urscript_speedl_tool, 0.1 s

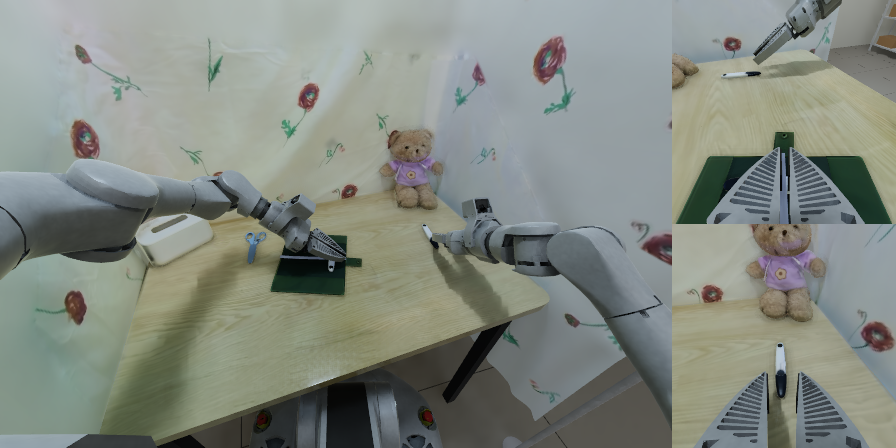R 306 522 589, -7 62 78, 100 -1 9, 39. L 8 548 537, 79 61 -6, -7 1 -100, 8. Base. Camera 578, 0 63 78, 100 1 0

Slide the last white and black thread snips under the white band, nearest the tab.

speedl(in_tool([0.004, -0.002, 0.002, 0.00, 0.00, 0.00]), a=5) # right
rq_move(170) # right
speedl(in_tool([-0.009, 0.009, 0.004, -0.01, -0.03, 0.01]), a=5) # left
rq_move(255) # left
set_base([0.000, 0.000, 0.00])
